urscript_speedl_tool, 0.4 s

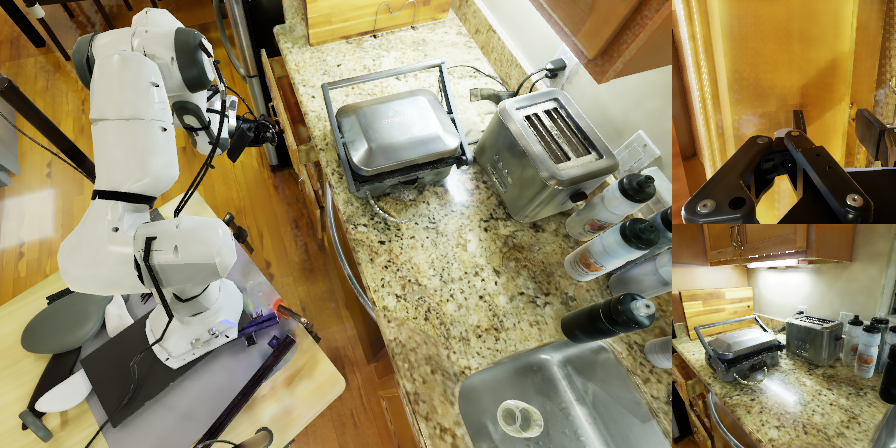R -200 1008 813, 76 60 24, -58 80 -17, 40. Camera 871, 0 90 43, 100 0 0

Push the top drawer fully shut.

speedl(in_tool([0.000, -0.047, 0.092, 0.09, 0.00, -0.01]), a=5)
rq_move(134)
